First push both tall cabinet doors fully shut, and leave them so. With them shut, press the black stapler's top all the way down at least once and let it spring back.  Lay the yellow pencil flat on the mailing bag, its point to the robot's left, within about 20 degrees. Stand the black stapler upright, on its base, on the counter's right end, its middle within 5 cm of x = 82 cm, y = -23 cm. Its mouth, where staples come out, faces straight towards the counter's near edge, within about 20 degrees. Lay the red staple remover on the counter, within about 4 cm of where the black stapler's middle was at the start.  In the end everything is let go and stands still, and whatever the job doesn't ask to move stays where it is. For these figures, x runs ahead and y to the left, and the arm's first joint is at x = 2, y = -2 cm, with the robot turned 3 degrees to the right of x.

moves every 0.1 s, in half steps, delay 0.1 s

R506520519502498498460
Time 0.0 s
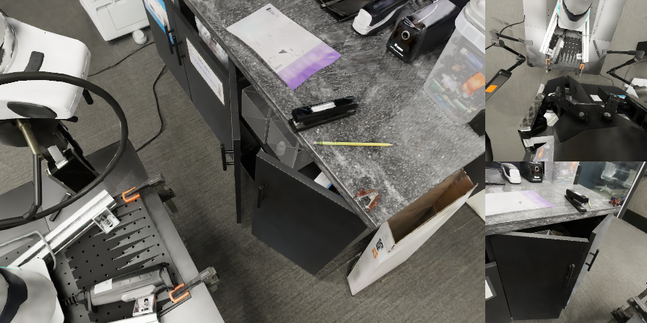C564 R446606298500600508437494577084e343546229

R513540536503496495460
R521560555505496493460
R521572569507494493460
R522576575507494493460
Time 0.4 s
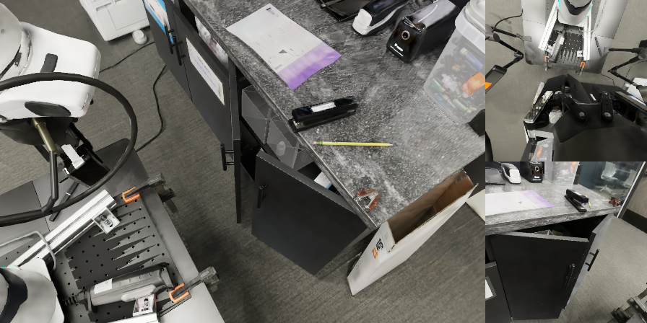C564 R448610302502600509435494576058e345545230

R517556558507496495460
R517554558507498495460
R520556561507498495465
R521564569509496492475
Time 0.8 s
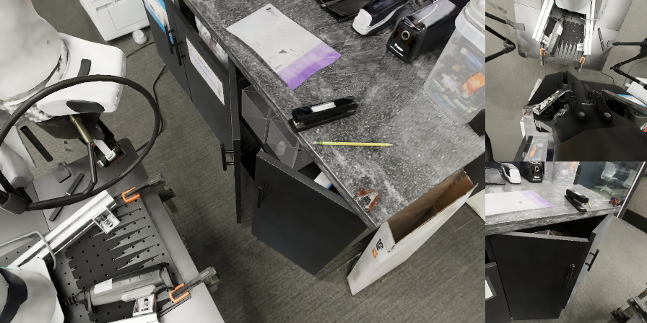C564 R450620310505599511433495574020e350541232

R515552556507498495484
R515556558507498495494
R518558562507498495500
R519564570509498494500
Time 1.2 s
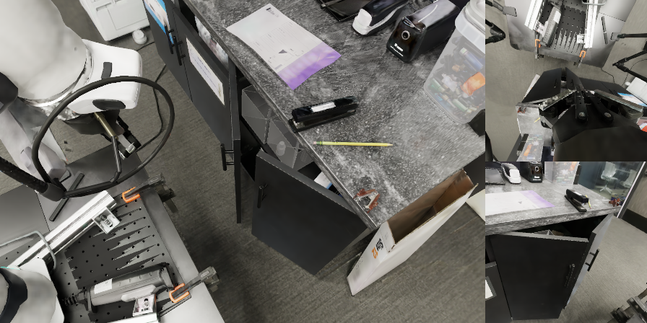C564 R453628317508599514431495572000e355537235

R515552556507498497500
R515556558506498497500
R518558562507498495500
R522566571509496492500
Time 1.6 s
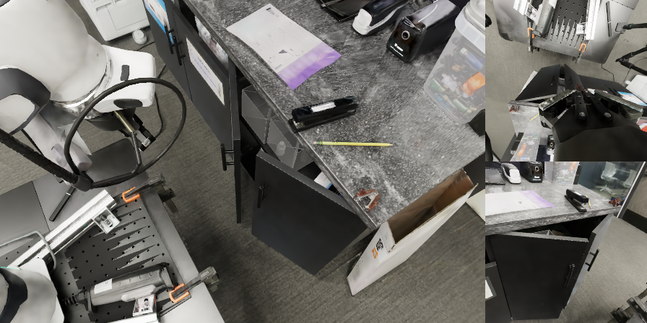C564 R456636325510598517429495570000e363533240

R515554556507498495500
R515558558505498495500
R520558561507498495500
R522564571509496492500
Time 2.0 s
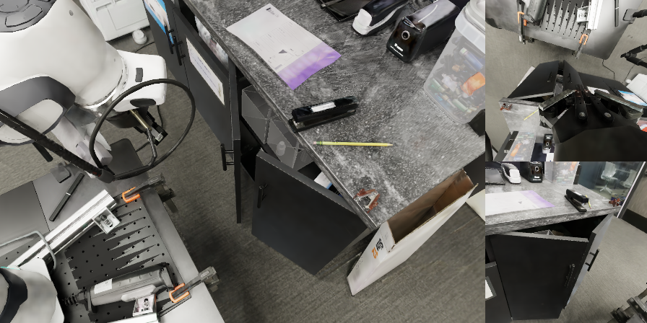C564 R458644332513597519427496569000e372529248

R517552558507498497500
R520556561506498497500
R523556567507496495500
R527562576509496492500
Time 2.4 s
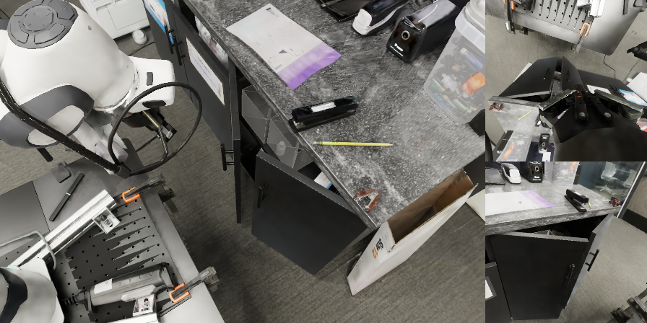C564 R460653339516596522426497567000e382527256

R520550563507496495500
R522556565506496497500
R527558568507496495500
R531564578509496492500
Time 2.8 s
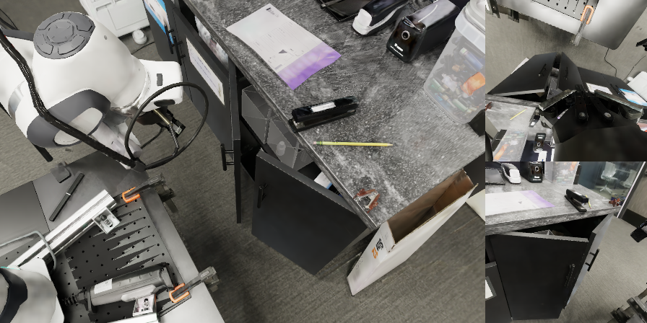C564 R463661347518595525424497565000e392527266

R524552563507496495500
R524558565505496495500
R527558568507496495500
R531564576509494492500
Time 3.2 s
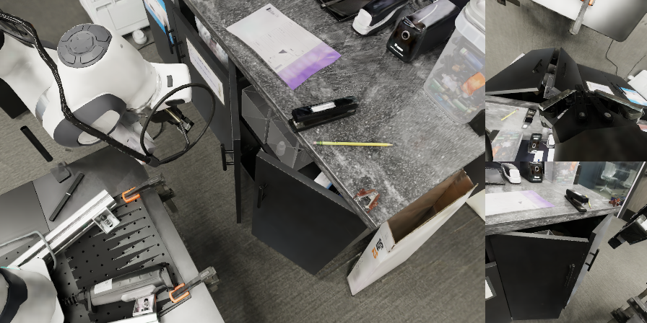C564 R465669355520594527423498564000e402530277

R526552560507496493500
R526558562507496493500
R529560566506496491500
R534566571506494491500
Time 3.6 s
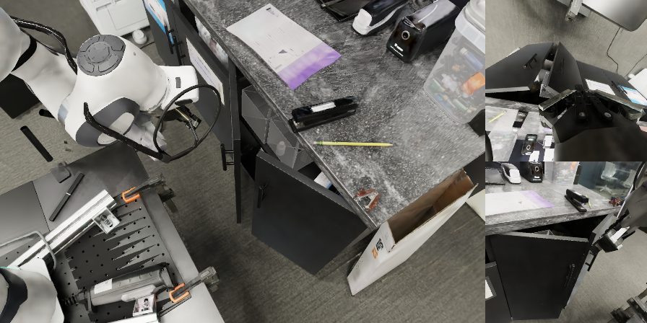C564 R468678363522593531422498562000e410536287

R529552558505496493500
R533558557507496493500
R539562556508498490500
R544570559508496488500
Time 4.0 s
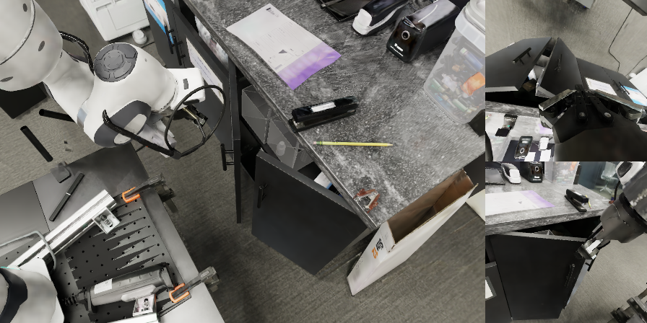C564 R471686370523591533421498561000e417543296

R536558548506498491500
R539564546506498491500
R545568542508498490500
R551574543508500490500
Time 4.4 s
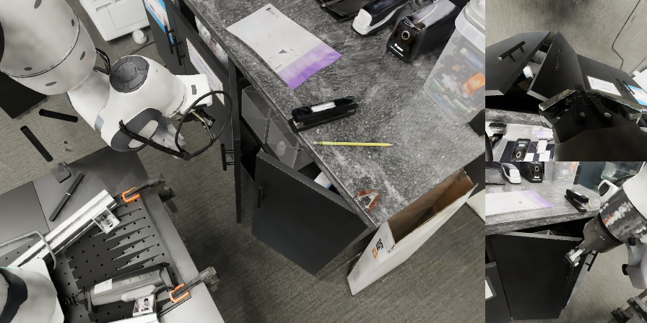C564 R474695376526590535421499561000e423551304

R543560535507500493500
R561550531508502490500
R577540530510504490500
R579528528510504490500
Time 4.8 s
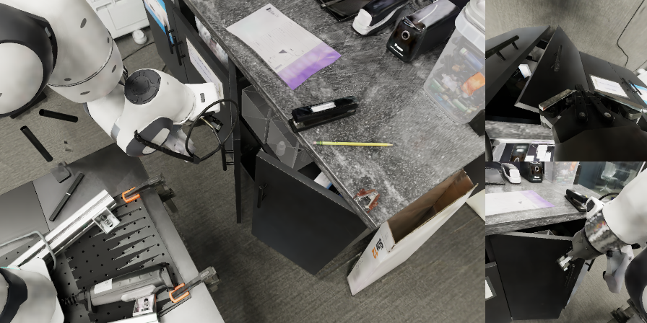C564 R480705379529588537422500562000e429561310

R592516523512508490500
R600506522512508490500
R593500519511508492500
R598498522510508490500
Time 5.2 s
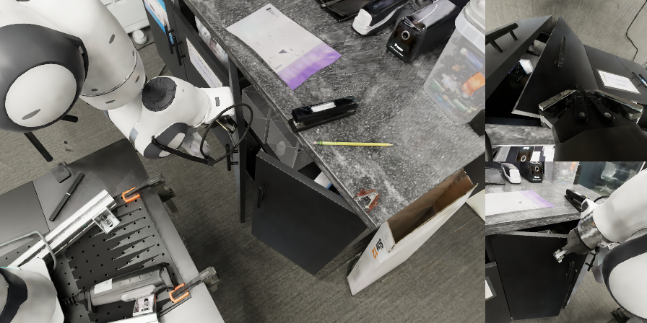C564 R491708382534585540424500565000e434567312

R603498525512508490500
R590498526510508490500
R586498526511506492500
R581498528511506492500
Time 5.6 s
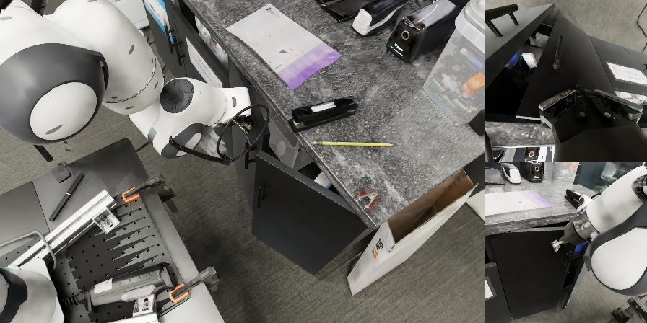C564 R502708384538583541426500568000e438572312

R570496527509504492500
R560496527509504494500
R547496524507502495500
R539496521506502497500
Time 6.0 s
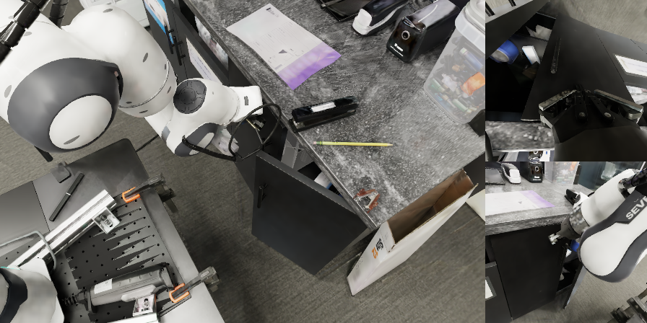C564 R510708387541580543428500569000e440576312

R530496517
R525496514
R507492484500502502500
R495488460499504504500
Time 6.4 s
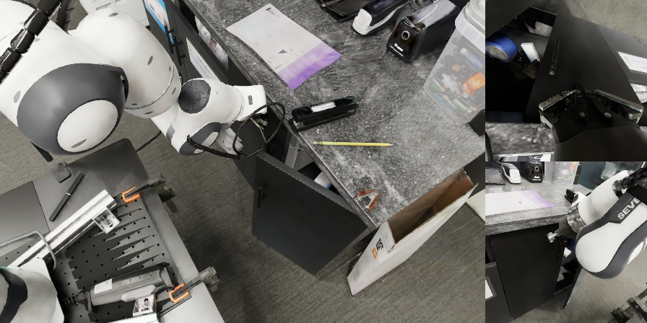C564 R513708389542579543428500570000e441578312

R479484433495506507500
R465478411493506507500
R453470401494506509500
R458464420495506507500
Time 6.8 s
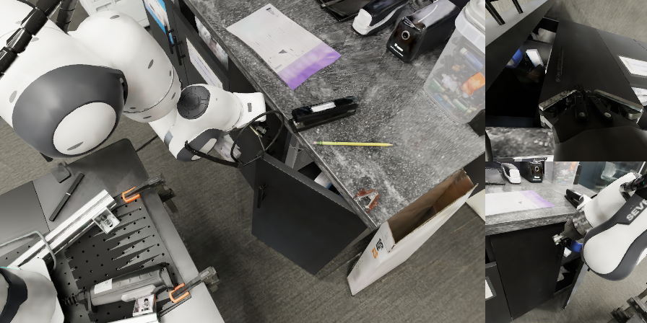C564 R511710381541582540430500571000e441576310

R454462419495506507500e480430467
R452462418495506507500
R446462406495506507500
R457466423497504507500
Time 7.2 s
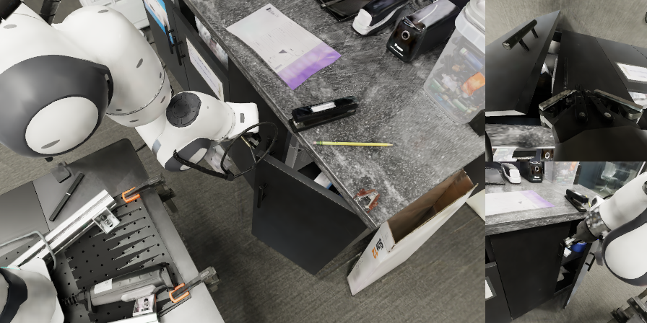C564 R506708371540584537432500573000e440569307

R458464416497506507500
R461464412495506507500
R457464404495508507500
R463466424497506507500
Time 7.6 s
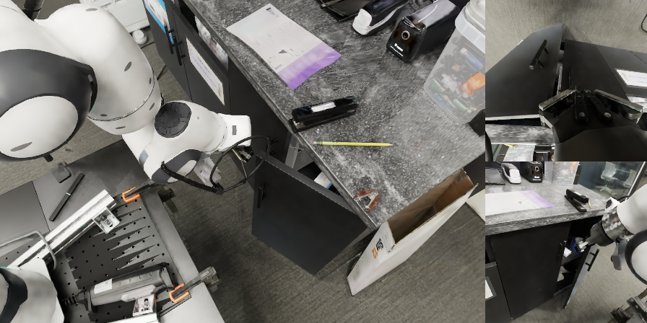C564 R501707360538587533434501575000e439564303

R475466419499508504500
R486466413499512504500
R491468400499514504500
R495470421501512504500
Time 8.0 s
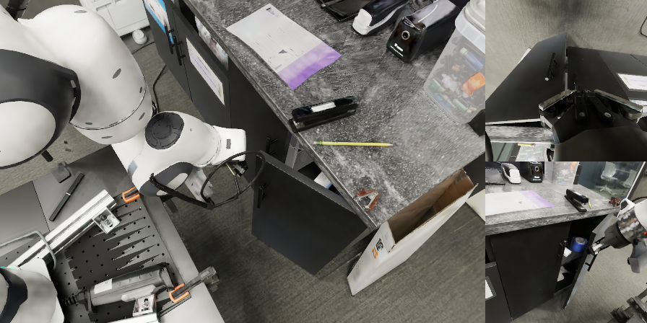C564 R498706349537588529437501578000e438559299

R510474423500512502500
R524476424502516500500
R537480418502518500500
R529480436504514499500
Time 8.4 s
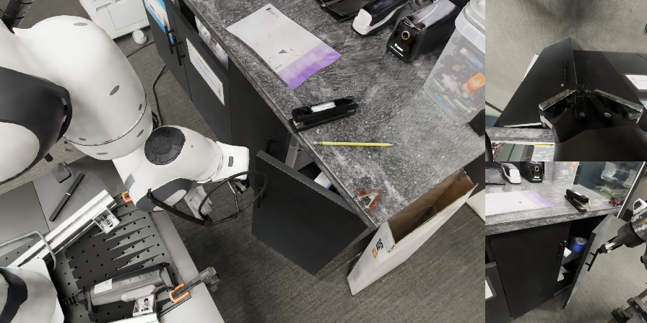C564 R500705337537589525443501582000e439557294

R543486447506514497500
R557492457505514495500
R572498460507516495500
R562500474505512495500
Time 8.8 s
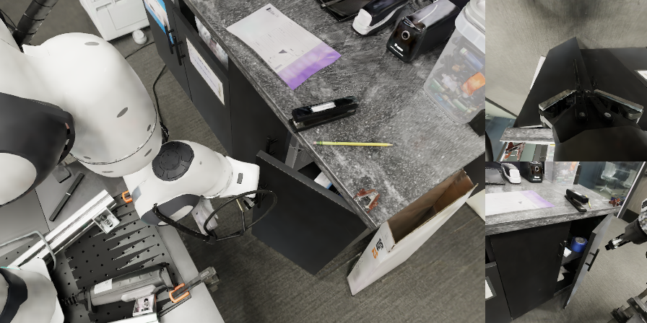C564 R507704328540589522449501586000e442557290

R573510486507510493500
R582516495507510493500
R596520502508510490500
R597518527508504488500
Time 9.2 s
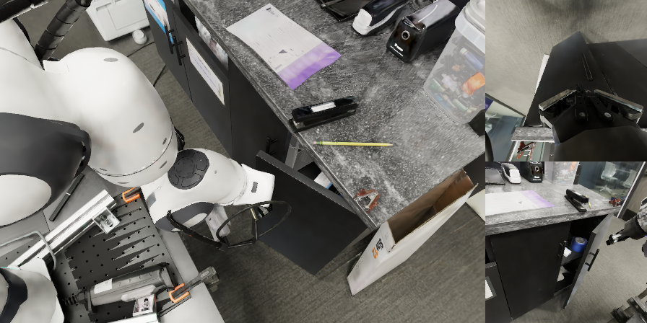C564 R516705325543588521454501589000e446560289

R590514548510500488500
R572510556508496488500
R568504569508496488500
R565502577508494488500
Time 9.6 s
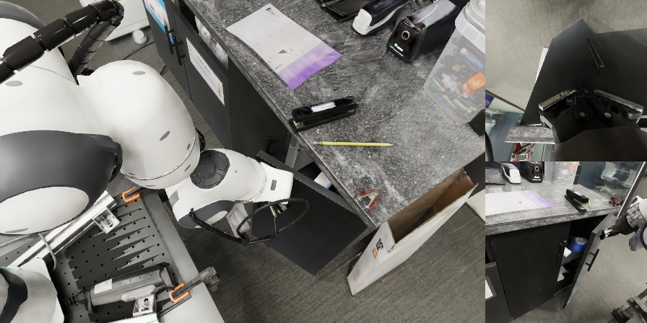C564 R527707329547585523455501589000e450566290

R562498578508494488500
R561496576508494488500
R560496570508494488500
R554496557506496491500
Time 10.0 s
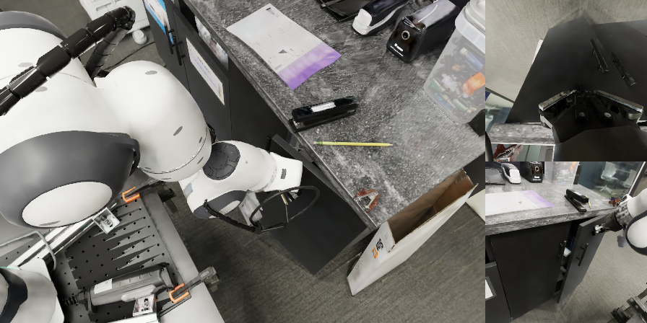C564 R535708338551582527453500588000e452572293

R549498546505498493500
R539498535503498495500
R531498527
R524498522
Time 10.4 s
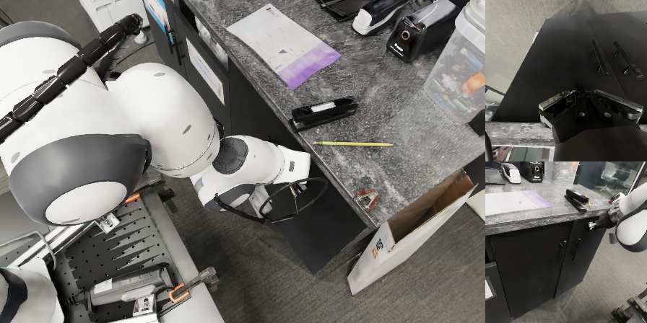C564 R540708343553579529452500588000e453575294

R520498519
R492488501
R467476488499498504500
R439444477497498507500
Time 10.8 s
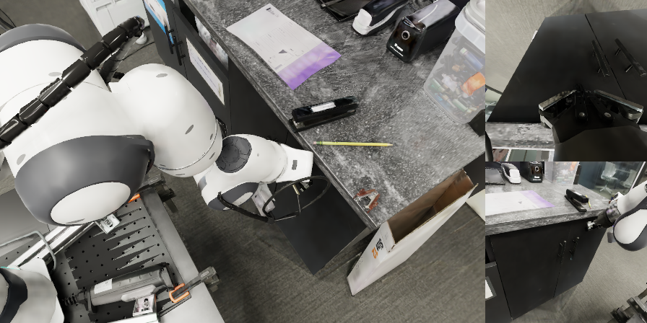C564 R541708344553579529452500588000e453576294

R410412466496498509500
R414368476496496509500
R424336488496494509500
R442366493496496509500
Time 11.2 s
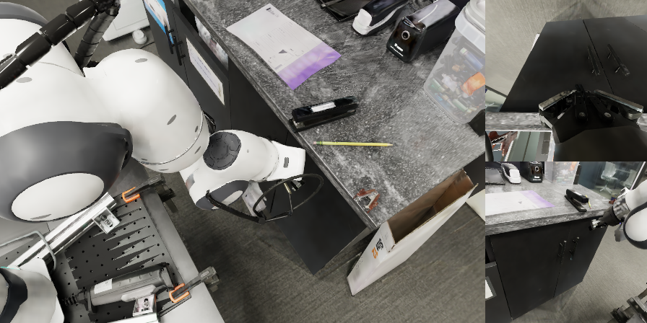C564 R535700342552581529451500587000e449567293

R449364497496496509500
R451362499494496509500
R464356515494494509500
R477344529494494509500
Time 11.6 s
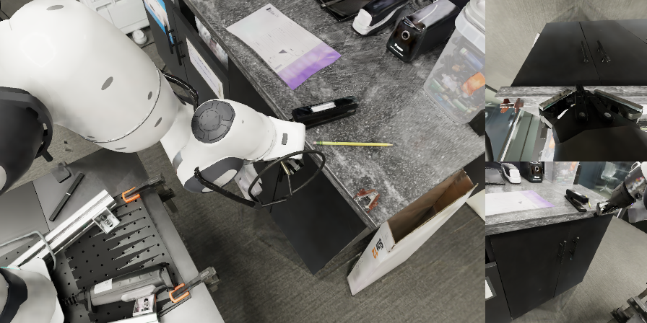C564 R531681344549582529449500586000e438552288

R499348547494494509500
R517358560494494509500
R530384563494496509500
R538408560496496509500
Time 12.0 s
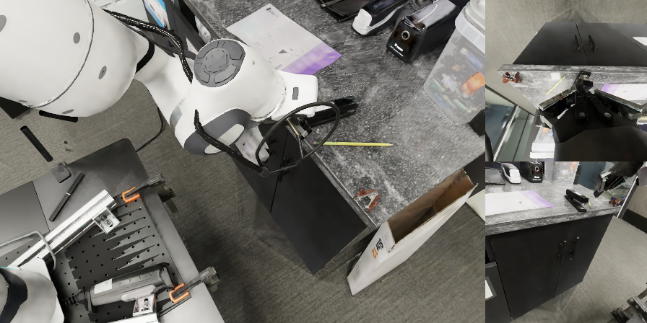C564 R531660352544585529445500583000e427542284

R530446539495500507500
R518474519
R509492506
R504500501
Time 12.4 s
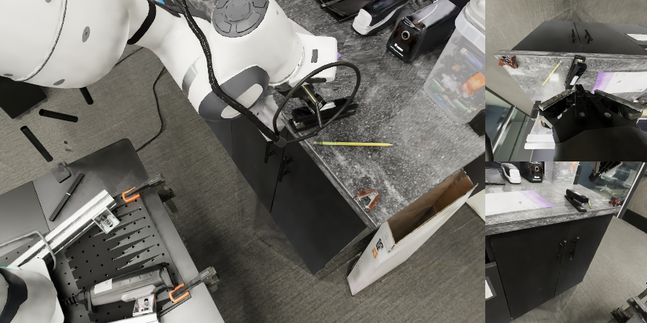C564 R535651358542586529444500583000e425541284

R504502501
R504498501
R504496501
R504496501
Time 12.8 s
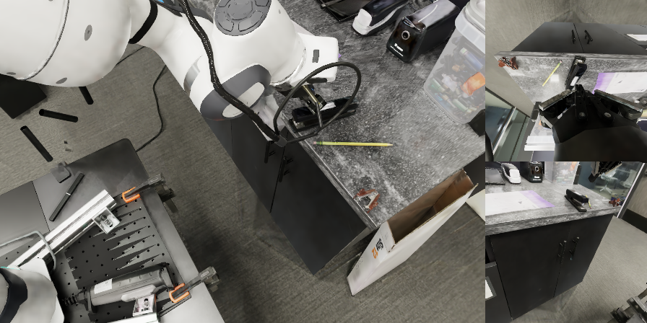C564 R535651358541587528444500583000e425541285

hold
hold
hold
hold
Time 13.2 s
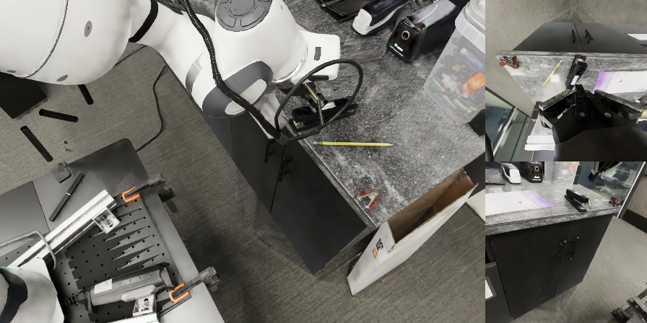C564 R536651359541587527445500583000e425541285

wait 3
R500508502497504507500
R503516506492508514500
R506528511486516525500
R512536518484522532500
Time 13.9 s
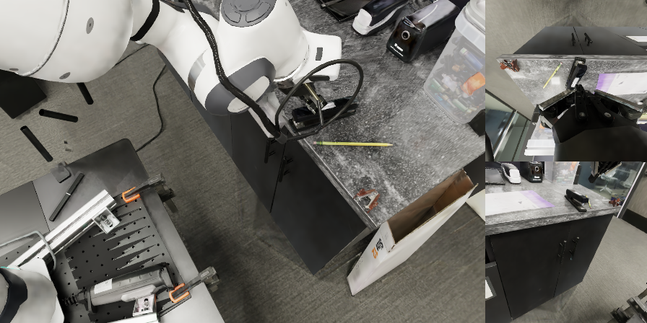C564 R535652358537590524447499585000e426542286

R516544521480524536500
R521550525480526536500
R523554522485520527500
R522556520491514518500
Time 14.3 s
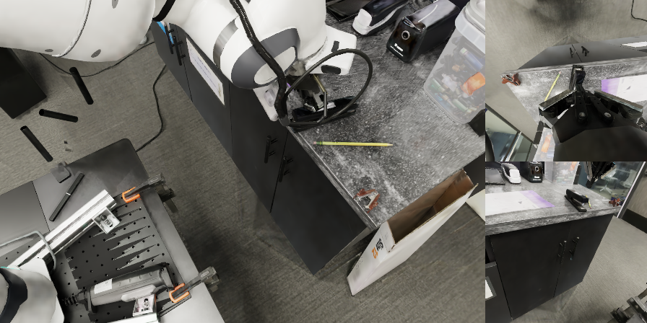C564 R535658359522597511457499590000e430547291

R517554517494508511500
R511544514497504507500
R506532511
R504522509
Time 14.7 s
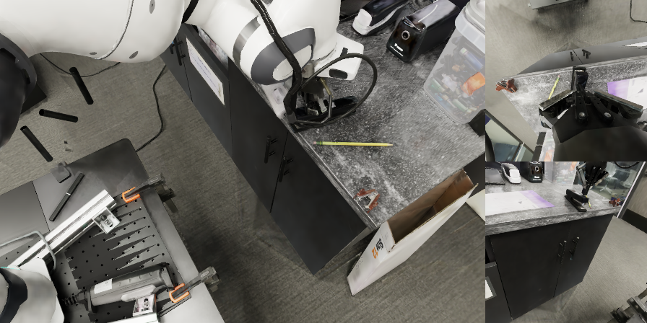C564 R537665361517598506461501592000e435553296

R500514508
R497520505
R497524505
R497530505
R497536505
R497536505
R497536505
R497534505
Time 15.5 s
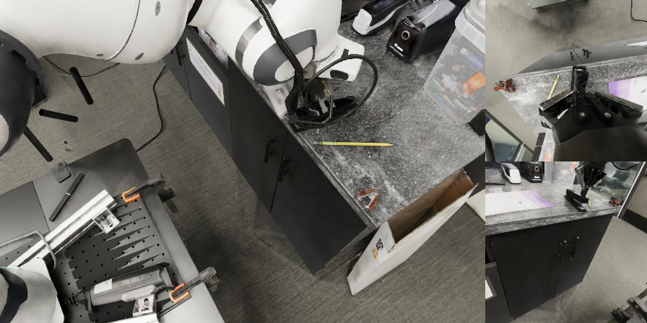C564 R538666361517598506461501592000e436555296

R497532505
R497530505
R497530505
R497530505
R497528505
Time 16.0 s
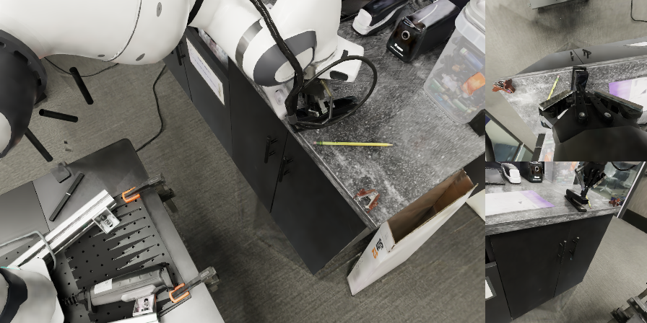C564 R538667361517598506461501592000e436555296

R499524506
R499520506
R499520506
R499518506
R499518506
R499518506
R499518506
R499518506
R499518506
R499518506
